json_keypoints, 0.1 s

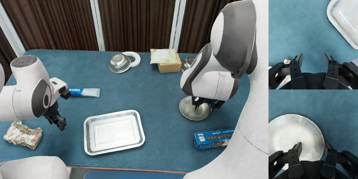R 441 -319 21, -2 -2 -100, -16 -99 2, 50. L 296 300 95, -3 2 -100, -53 -85 0, 50. Camera -113 -39 819, 63 4 -77, 4 -100 -2
{"right": {"points": [443.3, -317.2, 140.8, 446.6, -284.8, 20.2, 435.5, -353.8, 21.6]}, "left": {"points": [299.9, 297.3, 215.3, 277.3, 270.1, 95.4, 314.0, 329.1, 95.3]}}

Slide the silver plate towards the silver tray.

{"right": {"points": [449.1, -287.6, 134.8, 455.0, -255.1, 14.3, 442.7, -324.1, 15.4]}, "left": {"points": [310.9, 250.6, 211.4, 301.3, 215.5, 91.8, 311.9, 284.7, 91.1]}}
